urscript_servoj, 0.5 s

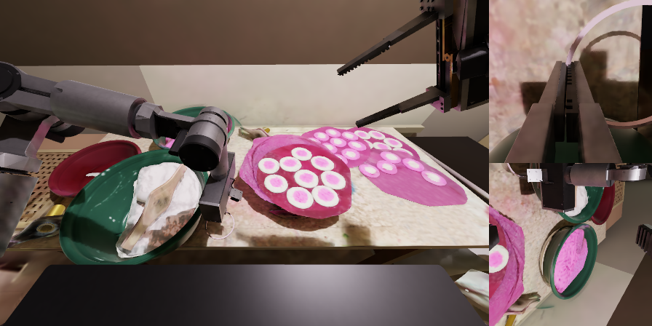R joints 20 43 36 -95 129 86 -101, 384 -172 436, 13 78 -61, 10 60 79, 91. L joints -30 97 10 -93 -120 78 5, 383 64 88, 1 3 -100, -99 16 0, 2. Torso joints 519. Base. Head 0 45. Camera 143 -1 537, 70 0 -71, 0 -100 0
servoj([0.3518, 0.7434, 0.6292, -1.6560, 2.2599, 1.5095, -1.7686]) # right
rq_move(3) # right
servoj([-0.5275, 1.7007, 0.1767, -1.6184, -2.0908, 1.3629, 0.0910]) # left
rq_move(251) # left
set_torso([0.519])
set_base([0.000, 0.000, 0.0000])
set_head([0.0005, 0.7845])

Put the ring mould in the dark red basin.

rq_move(0) # right
servoj([-0.6885, 1.7331, 0.0292, -1.3877, -2.2538, 1.5941, 0.1908]) # left
rq_move(255) # left
